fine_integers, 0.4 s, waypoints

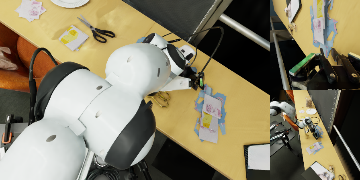R 465 -613 54, -28 -77 -57, 20 54 -82, 29. Camera 156 -197 852, 34 -16 -93, -5 -99 15
46516,-61343,5350,-4594,-26156,13609,2912

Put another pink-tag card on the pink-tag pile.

43335,-61756,3476,-4560,-26154,13611,2937
